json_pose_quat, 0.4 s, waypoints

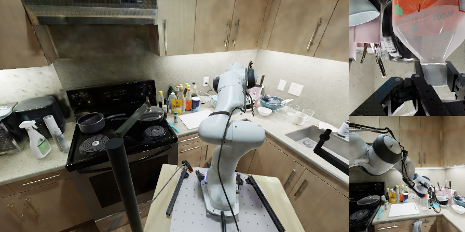R 882 -177 292, 86 -16 -48, 18 98 -1, 32. Camera -523 156 811, 85 12 -52, 13 -99 0
{"arm": {"position": [0.882, -0.177, 0.292], "rotation": [0.508, 0.075, 0.857, -0.048], "gripper": 0.032}}

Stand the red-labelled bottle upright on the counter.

{"arm": {"position": [0.882, -0.180, 0.291], "rotation": [0.505, 0.077, 0.858, -0.054], "gripper": 0.000}}
